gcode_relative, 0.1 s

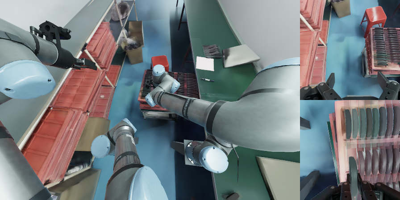R 455 5 289, 0 -1 -100, 100 -10 0, 16. L 376 372 679, 47 1 -88, 0 -100 -2, 88. Camera 76 4 1009, 39 8 -92, 9 -99 -5

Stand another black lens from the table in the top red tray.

T1 G91 G1 X-0.3 Y0.3 Z-4.7 A-0.1 B-0.5 C0.0 S0.0
